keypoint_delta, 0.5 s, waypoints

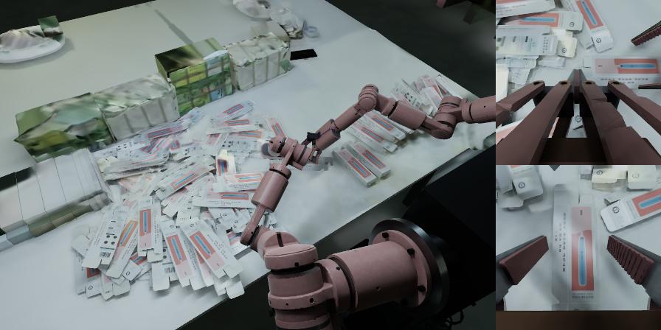R 206 933 823, -54 84 4, 7 -1 100, 81. L 94 906 797, 3 82 57, 100 1 -7, 0. Camera 962, 0 77 64, 100 0 0

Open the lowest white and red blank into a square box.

R487502500505503495504503504 L501502506501500501501499501
